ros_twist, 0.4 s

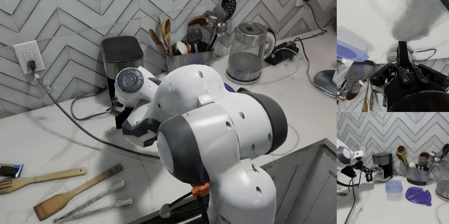R 647 77 122, 62 -8 -78, 12 99 0, 26. Camera -231 202 896, 70 -21 -68, -29 -96 0

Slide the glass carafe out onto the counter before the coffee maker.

twist: {linear: {x: -0.112, y: -0.079, z: -0.014}, angular: {x: 0.00, y: -0.01, z: 0.25}}
gripper: {position: 0.000}
